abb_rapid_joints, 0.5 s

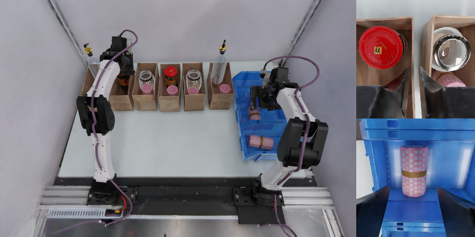R joints -9 97 75 -41 -5 -8, 378 -354 119, 46 1 -89, 1 -100 -1, 77. L joints -5 130 126 -46 -4 -4, 565 270 158, 64 1 -77, 2 -100 1, 15. Camera -170 7 951, 51 2 -86, 1 -100 -2
T_ROB_R: MoveAbsJ [-9.3,96.8,75.1,-41.4,-4.8,-7.9], vmax, fine, tool0;
T_ROB_R: g_MoveTo 76.6;
T_ROB_L: MoveAbsJ [-5.0,130.3,125.7,-46.3,-3.6,-4.4], vmax, fine, tool0;
T_ROB_L: g_MoveTo 14.7;

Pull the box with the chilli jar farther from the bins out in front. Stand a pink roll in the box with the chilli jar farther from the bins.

T_ROB_R: MoveAbsJ [-9.1,99.2,65.7,-27.0,-4.7,-7.2], vmax, fine, tool0;
T_ROB_R: g_MoveTo 77.1;
T_ROB_L: MoveAbsJ [-4.9,133.4,124.0,-45.6,-3.4,-4.4], vmax, fine, tool0;
T_ROB_L: g_MoveTo 13.9;
